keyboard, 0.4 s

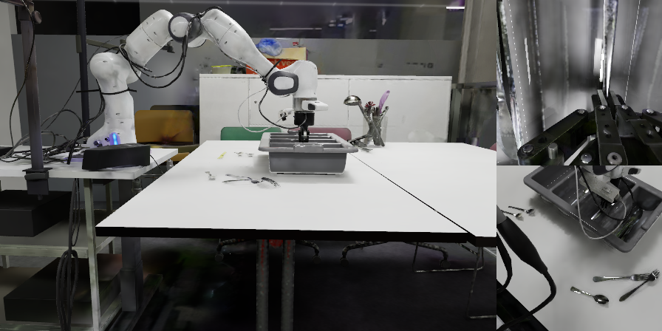R 208 220 1377, 0 100 0, 6 0 100, 6. Camera 266, 0 18 98, 100 0 0

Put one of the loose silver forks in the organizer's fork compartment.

> d2 f1 z16
